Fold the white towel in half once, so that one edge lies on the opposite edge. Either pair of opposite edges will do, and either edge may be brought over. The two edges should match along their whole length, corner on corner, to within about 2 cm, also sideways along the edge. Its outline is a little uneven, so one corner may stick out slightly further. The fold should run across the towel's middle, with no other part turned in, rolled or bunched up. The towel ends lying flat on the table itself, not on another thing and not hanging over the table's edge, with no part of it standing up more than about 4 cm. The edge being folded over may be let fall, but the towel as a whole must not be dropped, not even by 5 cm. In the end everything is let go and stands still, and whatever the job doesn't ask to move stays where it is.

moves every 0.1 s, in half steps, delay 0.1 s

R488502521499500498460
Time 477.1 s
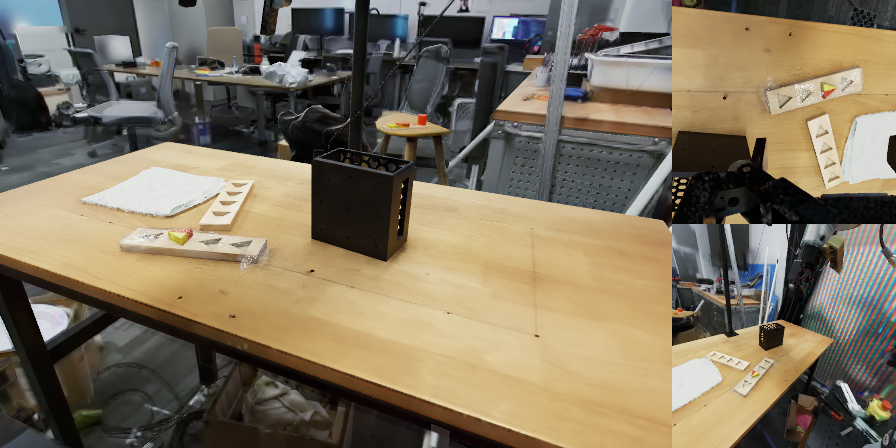C526 R473503369478597514407475528088e414428265

R476504541497502497460
R463512564497504495460
R457518583496506493465
R454522593496506493475
R468516576497506495485
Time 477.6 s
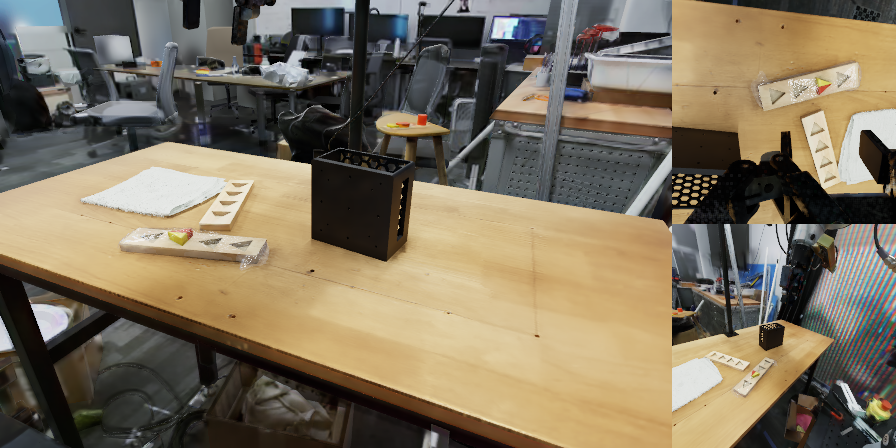C526 R467505376480597512407478528049e414428268

R471522573497506495500
R473526573497506495500
R468532580495506494500
R474526569497506495500
R473532571497506495500
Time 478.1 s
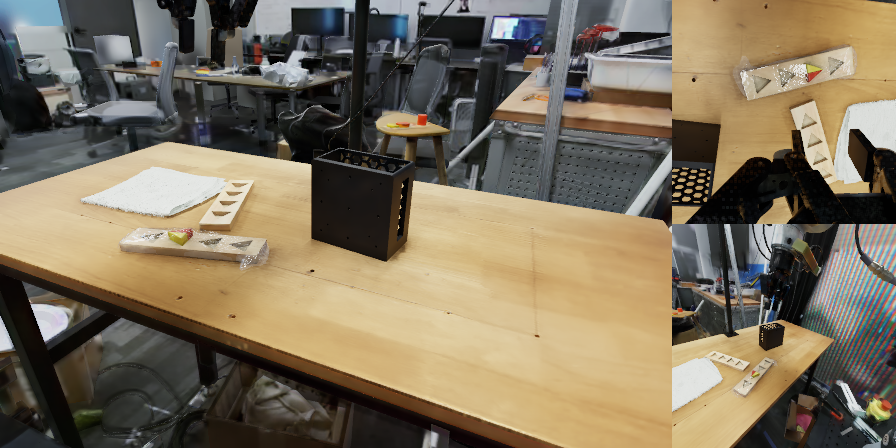C526 R460511388484598510406481530039e416427276

R473536571496506493500
R470544577496508493500
R477534564496506493500
R479540565496506493500
R481546565496506491500
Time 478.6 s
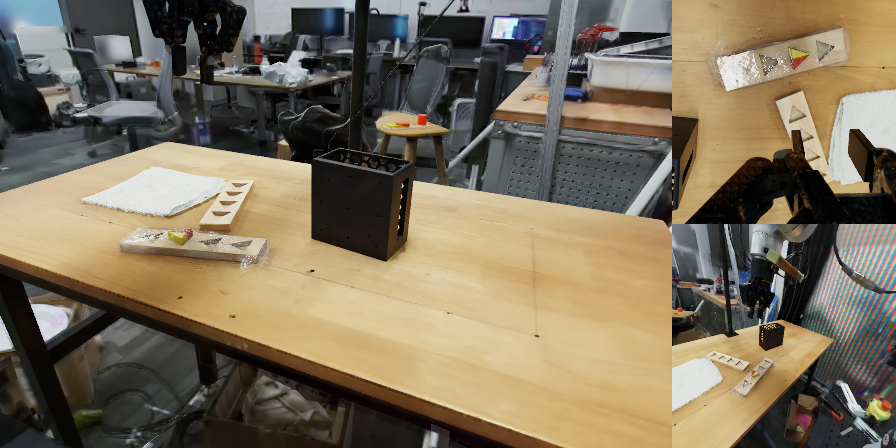C526 R453519399486599508407484533039e418428285

R479552571495506488500
R483542558496504491500
R481548559496504491500
R482552561496506491500
R479558567495506490500
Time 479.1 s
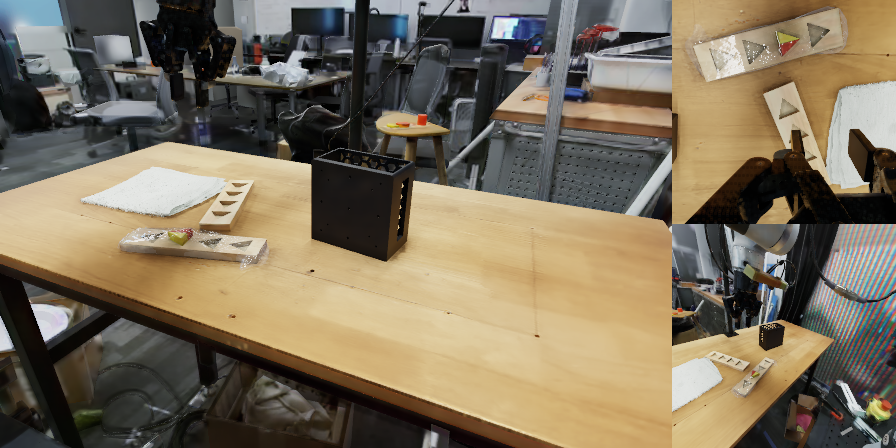C526 R448530409490599506407489535039e420429296

R483548558496506491500
R483552560496504491500
R483556560496506491500
R481564565496506491500
R484552556496504491500
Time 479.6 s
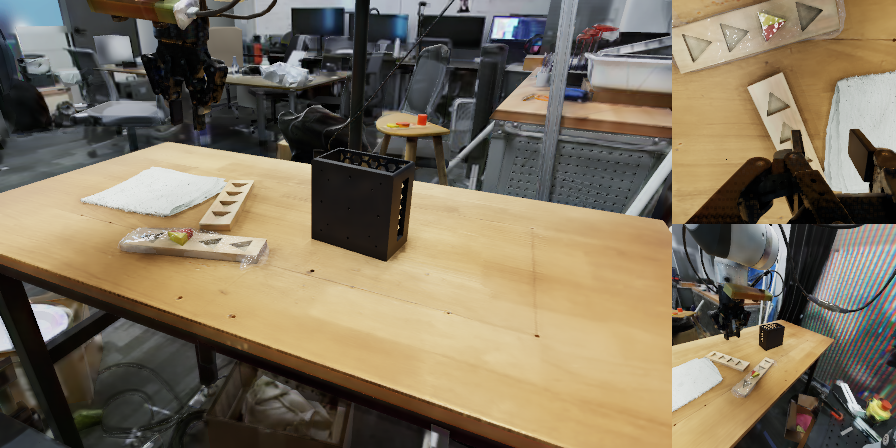C526 R443540417493600503407493537039e421432305

R484558556496504491500
R483562558496506491500
R482568561496506491500
R487556552498506491500
R487560552498504493500
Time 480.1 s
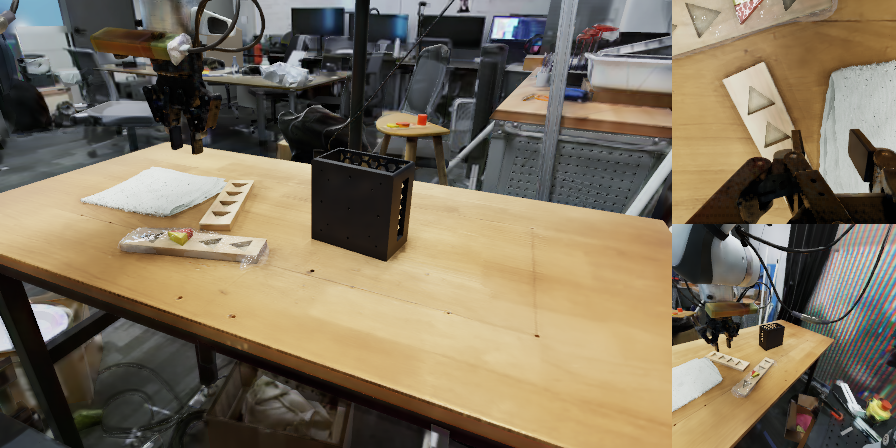C526 R439552425497600500408497539039e422437316

R488558549500504494500
R489556547
R490552543
R493542538
R495534532
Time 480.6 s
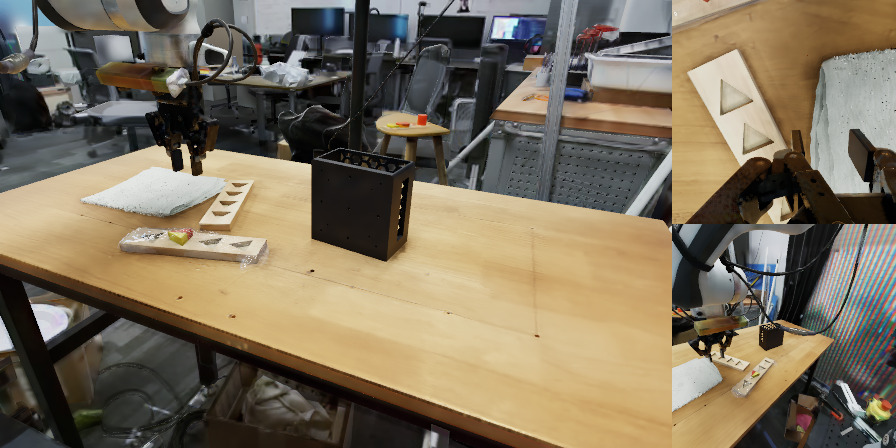C526 R435564431498600499408499540039e422443325

R498526529
R499520525
R500516523
R498516520
R498516520
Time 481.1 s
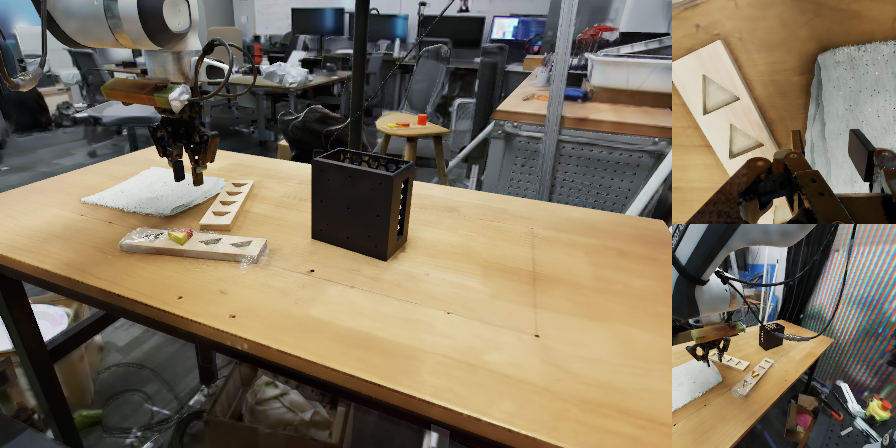C526 R435569433498600499408499540039e422446329

R498516520
R499512518
R501506517
R502502515
R502498513
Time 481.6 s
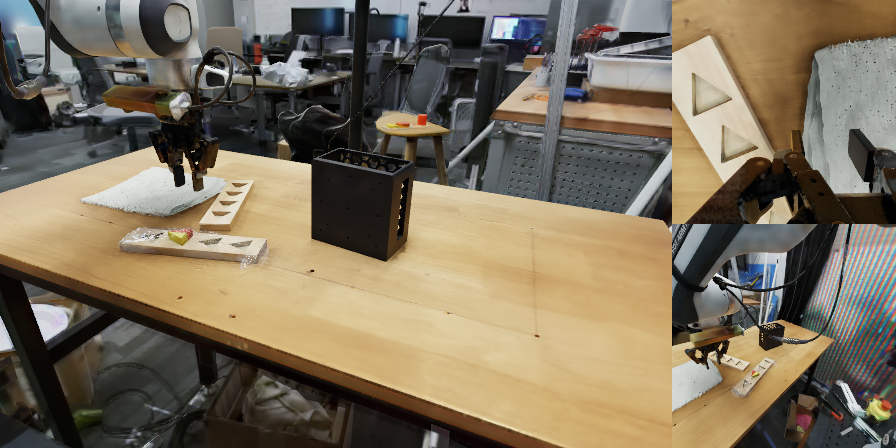C526 R434571434498600499408499540039e422447331

R503498511
R501498511
R501498511
R500500506
R501500504
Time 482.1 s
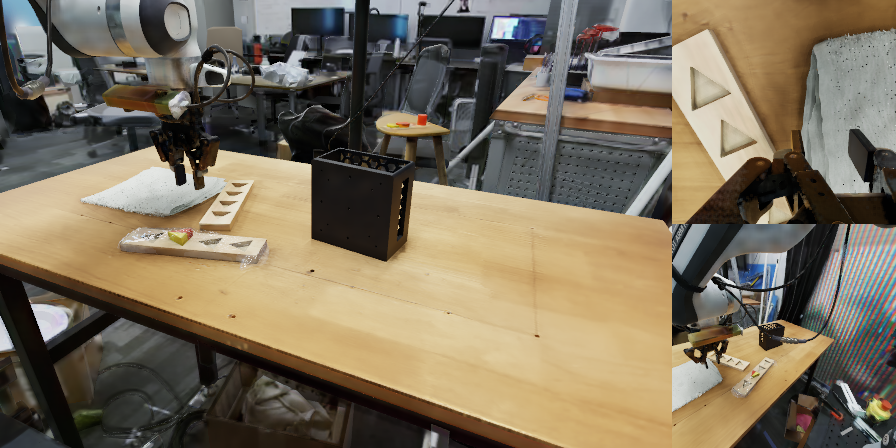C526 R434571435500600500409500540039e422448331

hold
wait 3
R502506499
R504512501
R504512501
R506516502
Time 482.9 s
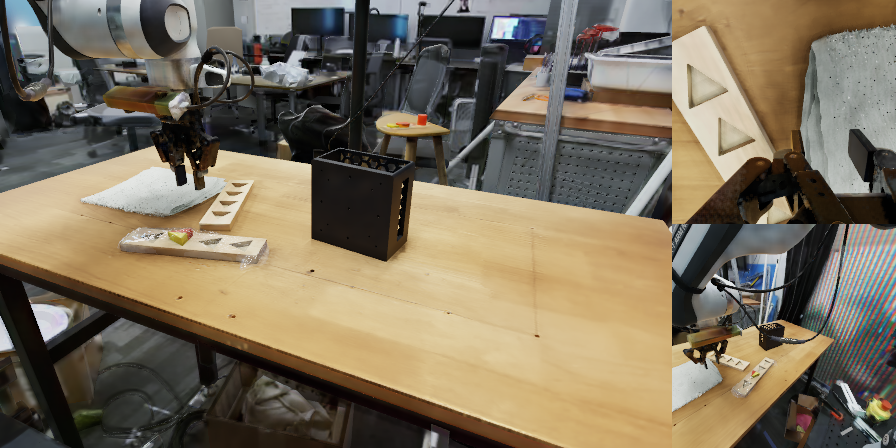C526 R434572436500600500409500541039e422448332

R507516504
R507514504
R509516505
R510516503
R510514503
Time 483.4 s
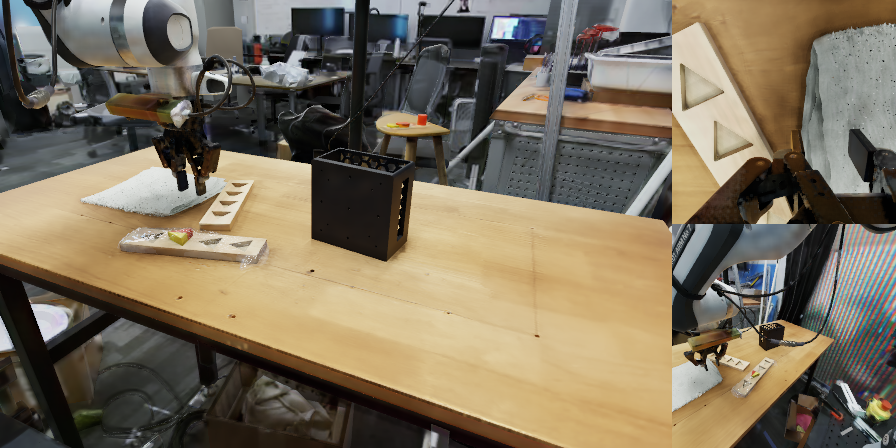C526 R434575436500600500409500541039e422450333

R510514503500498500500
R512516503
R512514503
R510514503
R508512502
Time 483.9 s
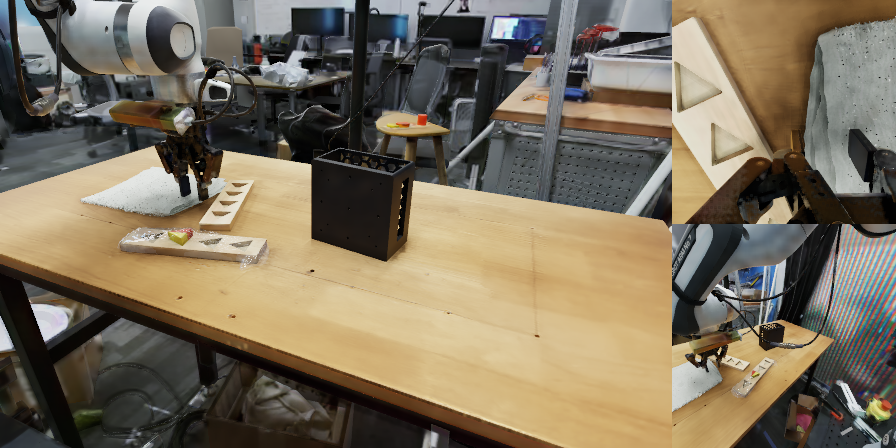C526 R435577437500600500409500541039e423451335

R508512500
R506512500
R506514500
R506516500
R506520500
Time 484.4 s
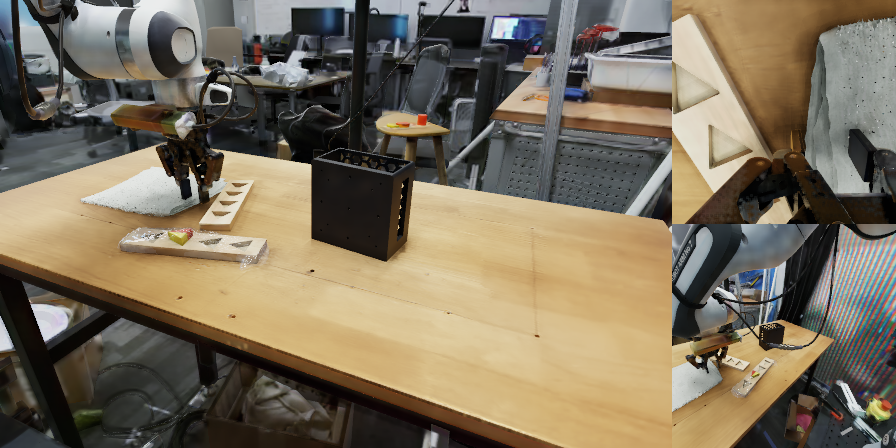C526 R435579437500600500409500541039e423452336

R506522500
R506524500
R506528500
R500500500500500500500
hold
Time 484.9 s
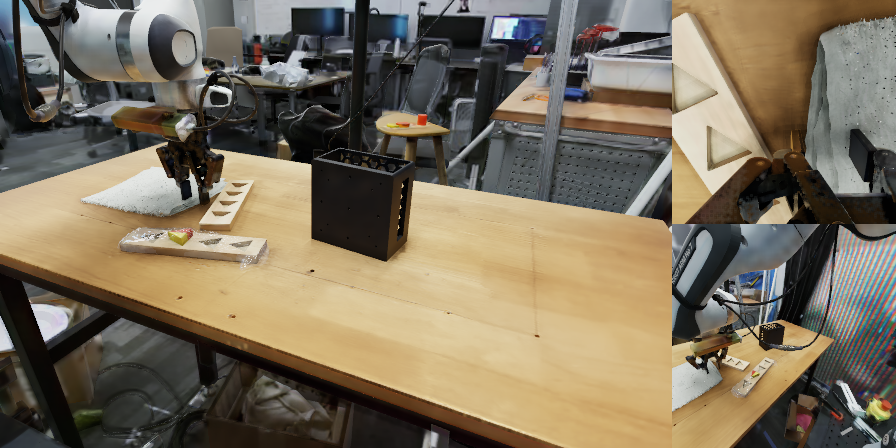C526 R435580437500600500409500541039e423452336

hold
R499502496
R499504496500500500460
R499504496500500500460
R499504496498500499463
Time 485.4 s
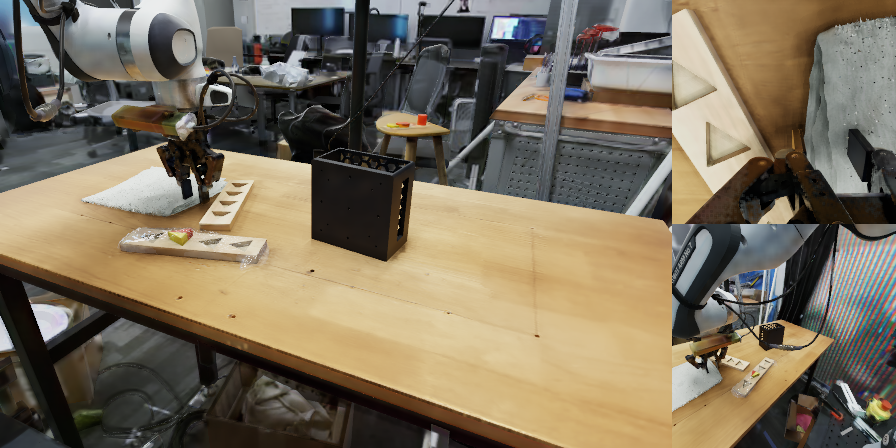C526 R435579438500600501409500541027e423452336

R502506492498500499473
R497508489498500501483
R495508490498500501491
R495508490498500501491
R496506491498500501491
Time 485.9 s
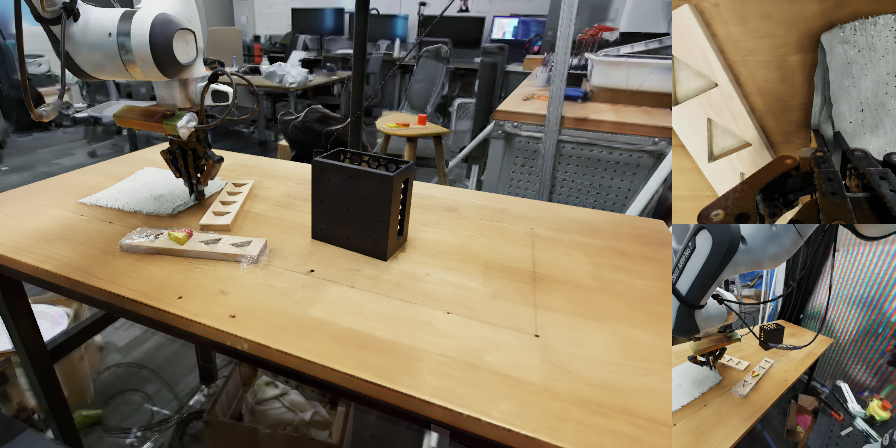C526 R436579438501600501409500541009e423452336

R496504491
R496504493
R496504493
R496504493
R498502493
R498502493
R498502493
R498502493
R498502493
R498502493
R498502493
R498502493
R497470495506498508491
R497438495512496516491
R495396496521494527491
R497356497529492536491
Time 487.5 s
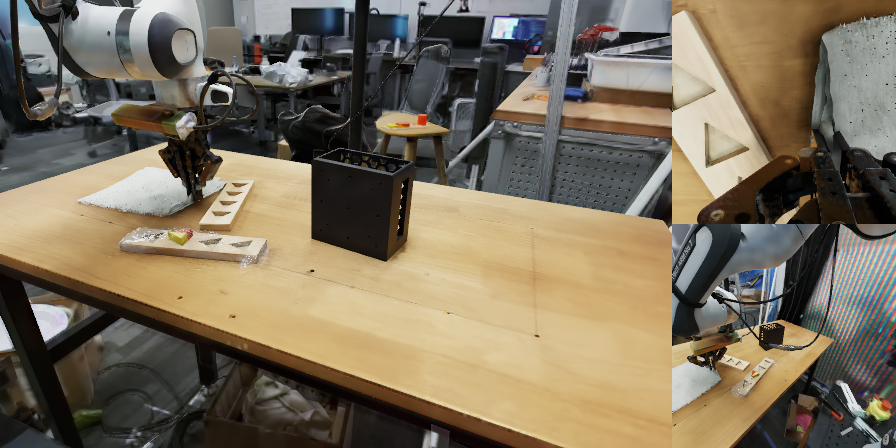C526 R434578438497600502409497541009e423451334

R494334500533490537491
R488328499533490537491
R472352496528490531491
R457378496523488528491
R448420500515488513491
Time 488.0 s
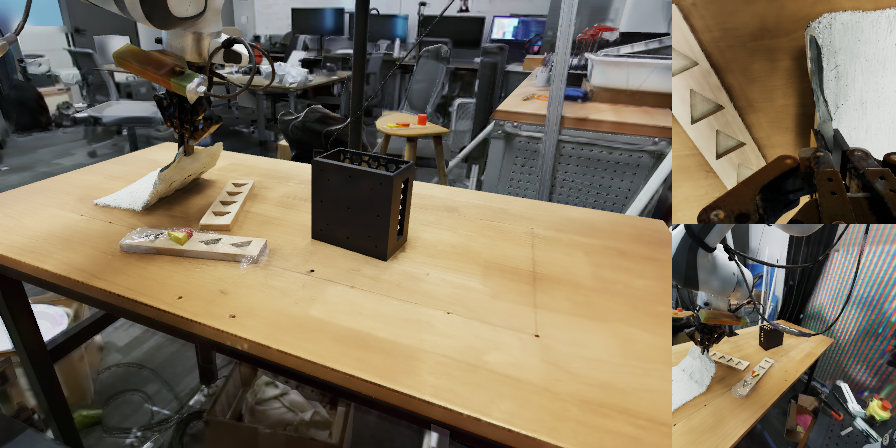C526 R432554440475595518411470536009e426442323

R443450502511488499491
R438480507506488481491
R438498513501490467491
R434510518500492456491
R433516524499492452491
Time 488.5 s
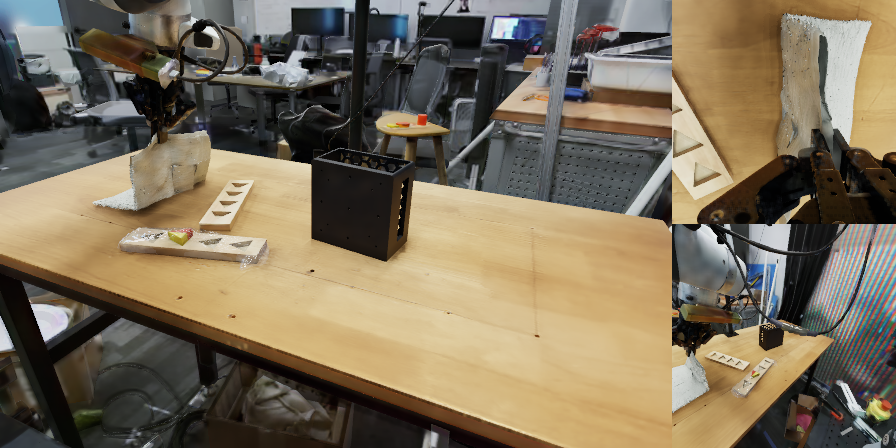C526 R418551440482597517406478528009e421440321

R434524527496490449491
R439532532494488448491
R441534539490486449491
R442536542485486450491
R467518542489492466491
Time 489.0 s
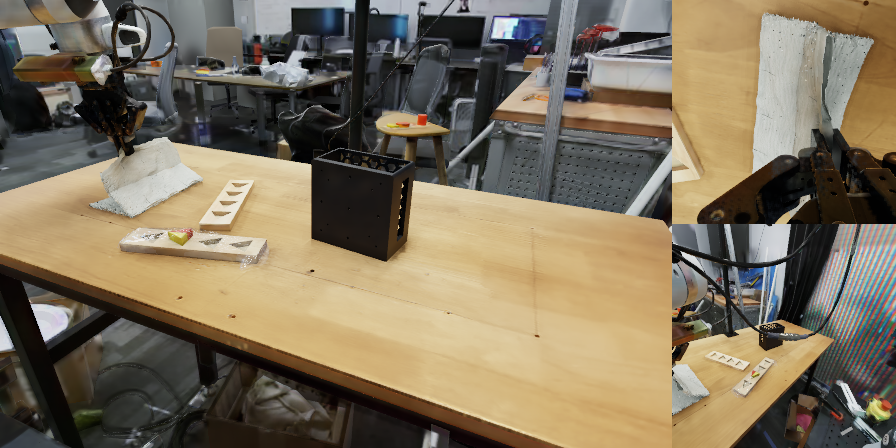C526 R403558441511599511402508519009e412443326

R467514549489492468491
R472510548487494467491
R479502544489494472491
R471504544490496476491
R473502542491498481491
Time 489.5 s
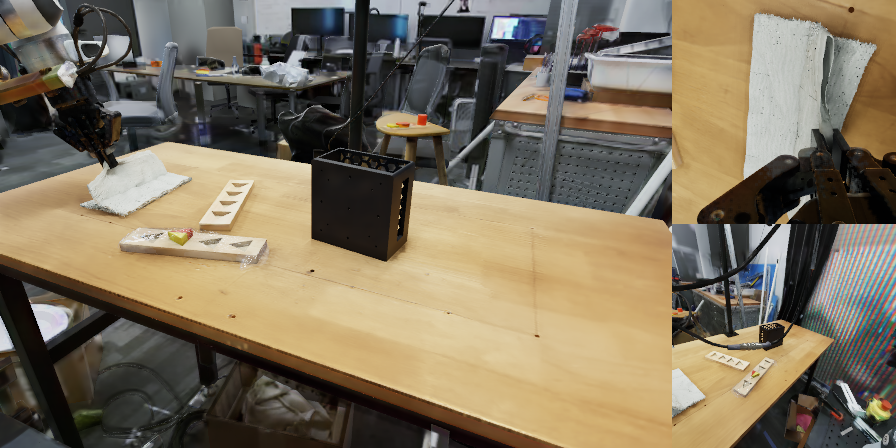C526 R393566444531595502405530510009e403453336

R478500539492500483491
R483500539494500486491
R490494535496500491491
R493492531498500493491
R495492530
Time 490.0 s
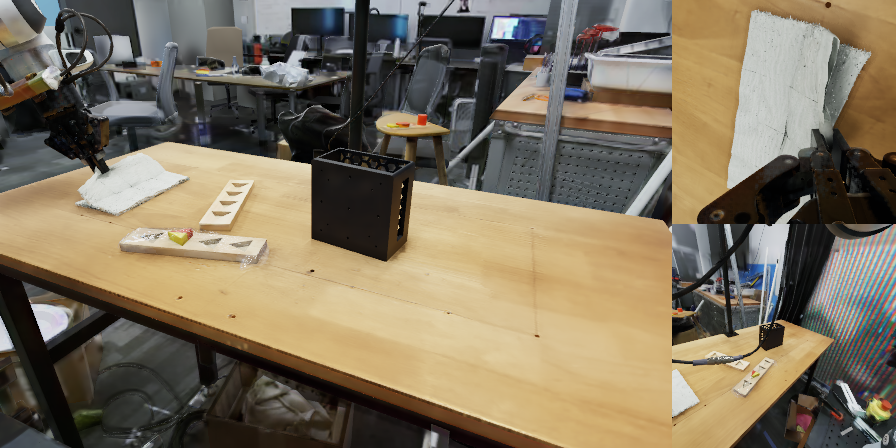C526 R389569446537593498407537507009e398460341

R494492527499502496491
R492494527499500496491
R490494526497500495491
R491494524
R493492523
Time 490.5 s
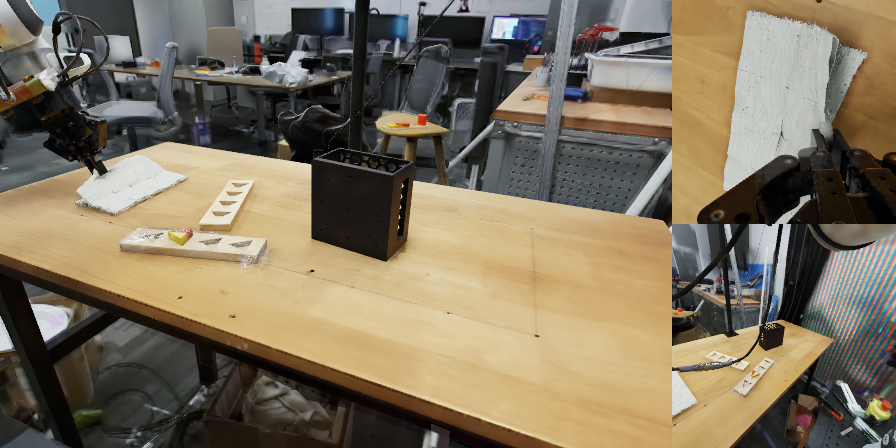C526 R387570447539592496408539507009e397463343

R498492522
R500490521
R503490520
R501490519
R501488517
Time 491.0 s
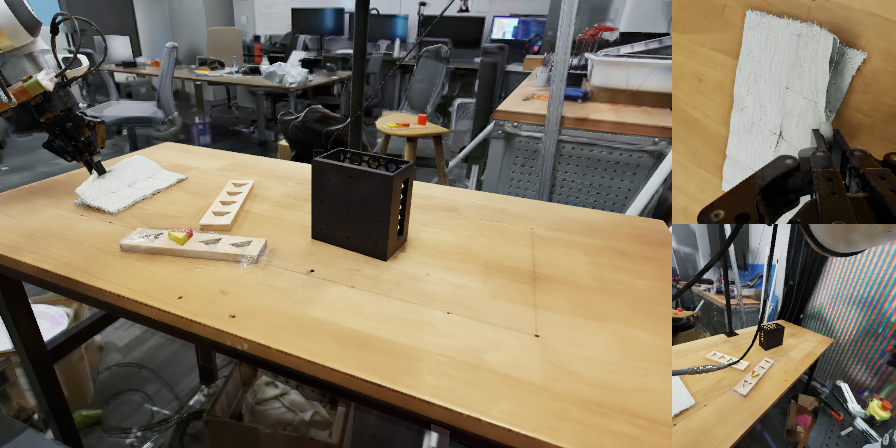C526 R386570447539592495408540507009e396465344

R502490515
R503492511
R505492506
R504494501
R502496499
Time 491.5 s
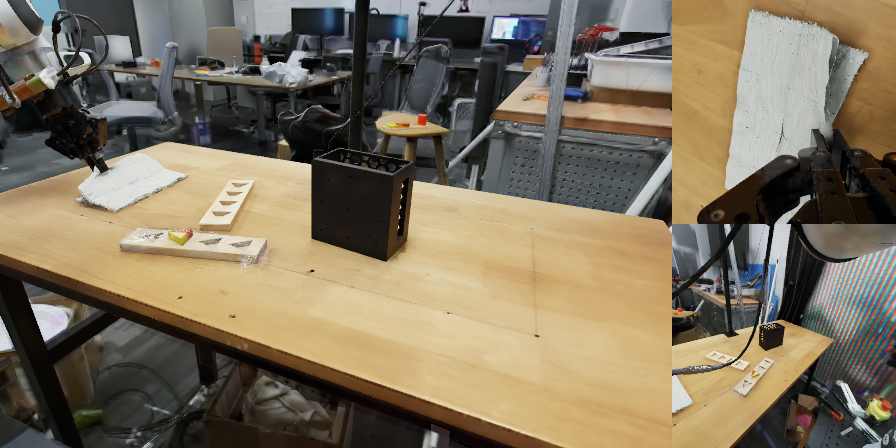C526 R386569450540592496409540507009e396466345

R501496498
hold
hold
hold
hold
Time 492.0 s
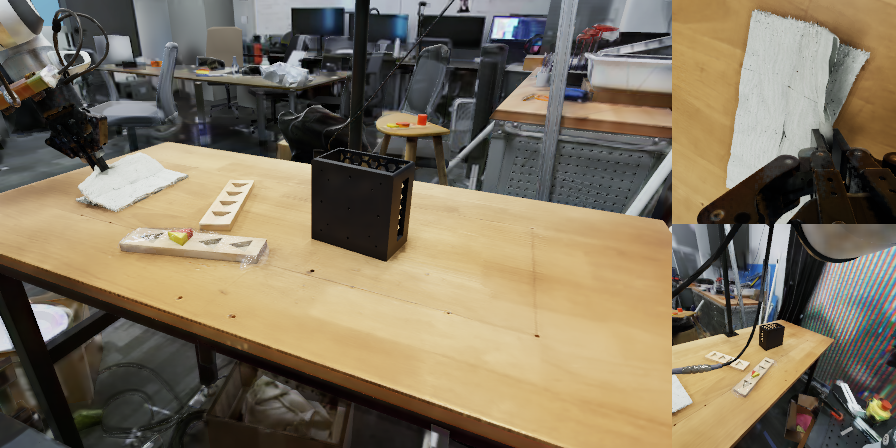C526 R386569450540592496409540506009e396466345

R501498498500500500531
R501498498500500500531
R501498498500500500530
R501498498500500500521
R501498498500500500511
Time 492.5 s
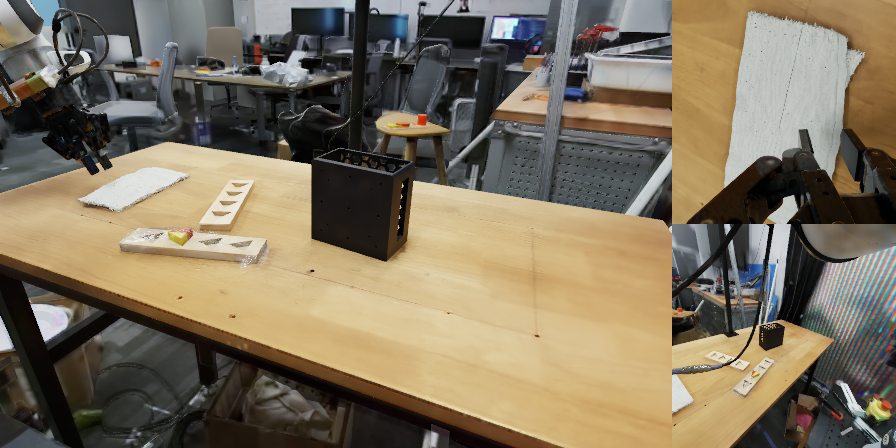C526 R386569450540592496409540506033e396466345

hold
hold
hold
hold
hold
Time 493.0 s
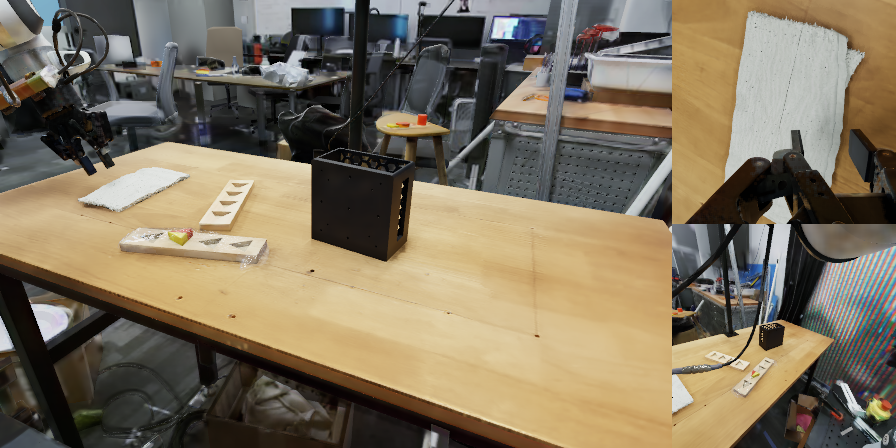C526 R386569450540592496409540506040e396466345

hold
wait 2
R501478496502504509515
R501458496504508516515
R506428493506514531540
R512408489506518543536
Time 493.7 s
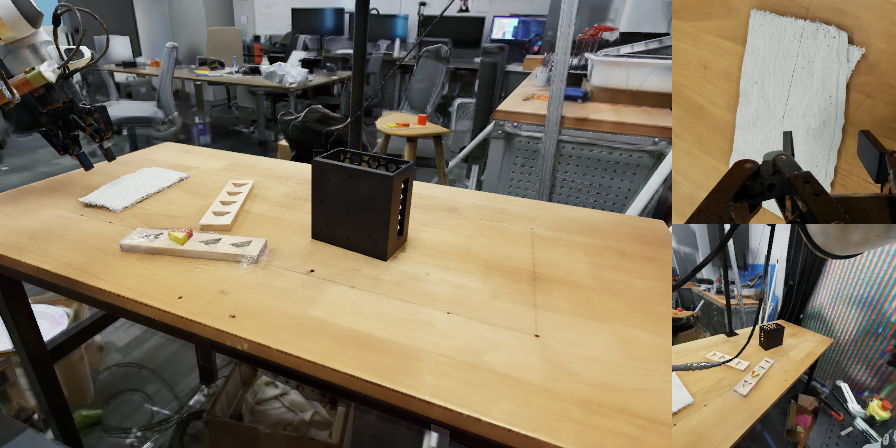C526 R387566451538593496408538508054e397464344

R521396485508518550532
R526394483510518553526
R525408480511518549517
R521424479510516545507
R507458481508510531500
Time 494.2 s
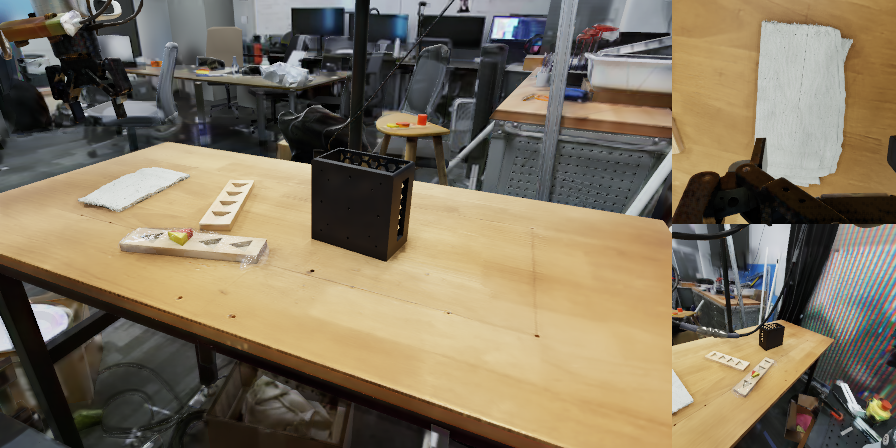C526 R393544449509600497403510522088e407452336

R496486486507506521500
R486504492505502512500
R482512497504502509500
R483512501504502509500
R488508505504502507500
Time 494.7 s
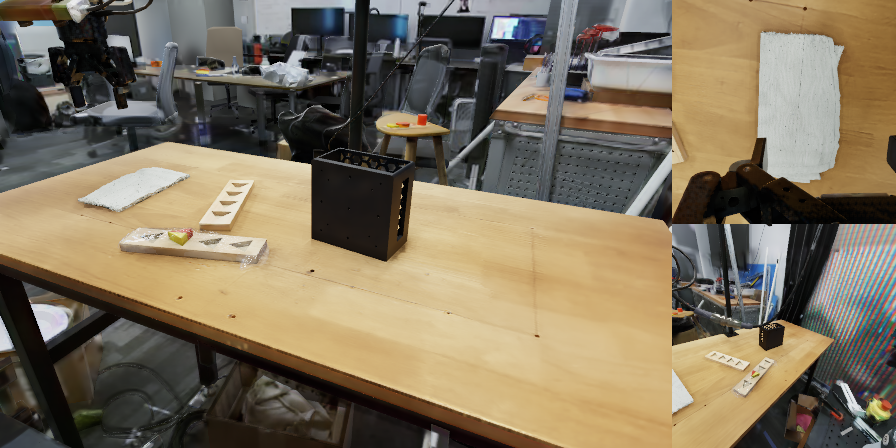C526 R394541447504600498403504523088e410448332

R494504505504502507500
hold
hold
R501496498
hold
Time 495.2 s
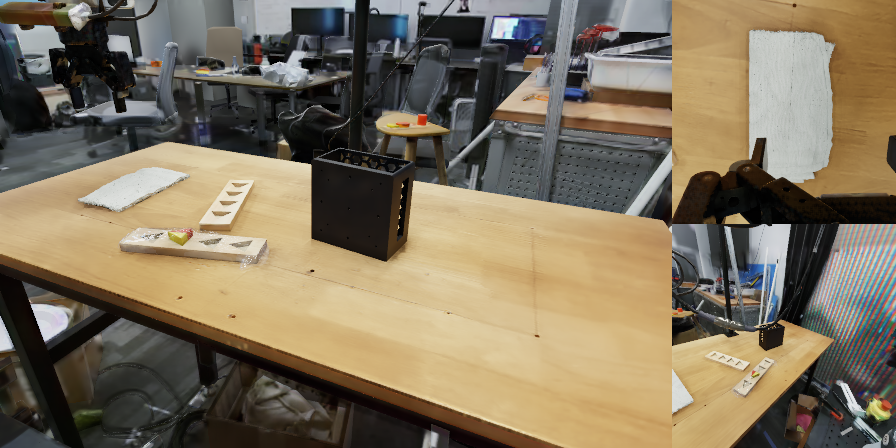C526 R393542448500600500403500525088e411448332

hold
hold
hold
hold
hold
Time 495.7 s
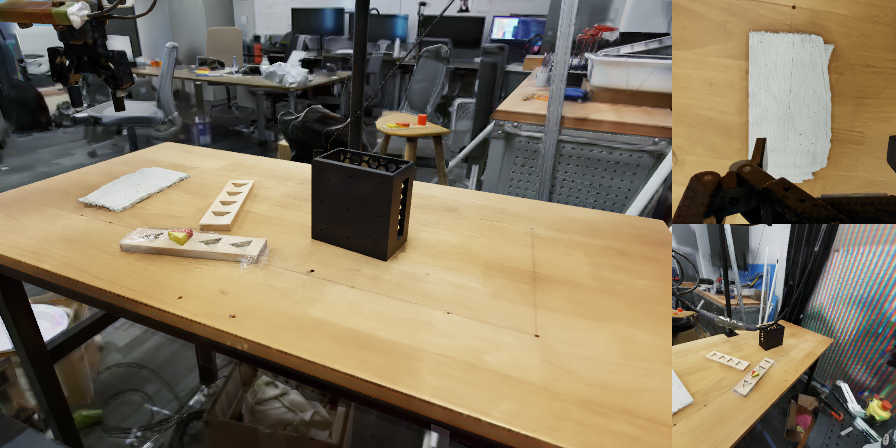C526 R393542448500600500403500524088e411447331

hold
hold
hold
hold
hold
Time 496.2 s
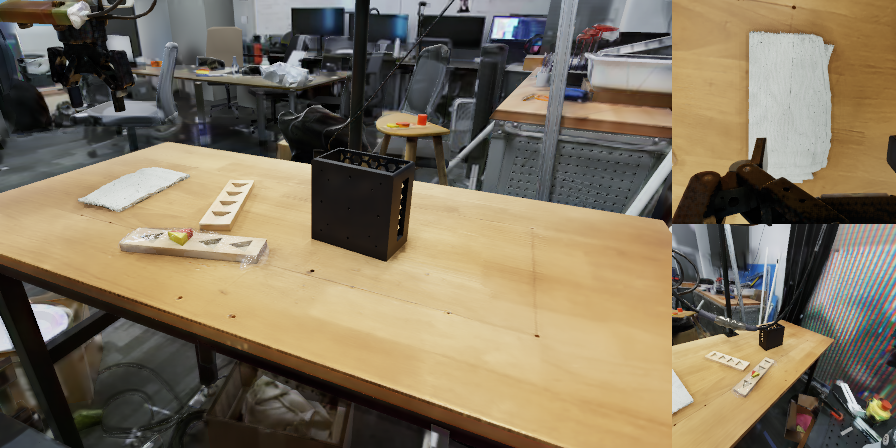C526 R393542448500600500403500524088e411447331

hold
hold
hold
hold
hold
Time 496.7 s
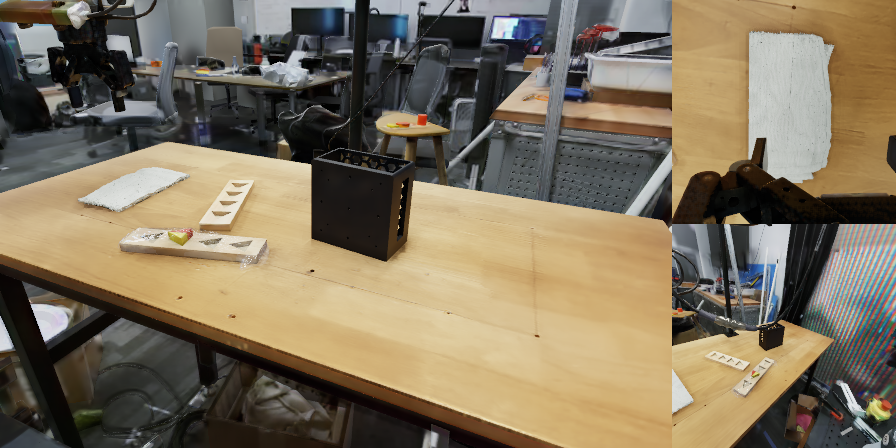C526 R393542448500600500403500524088e411447331

done
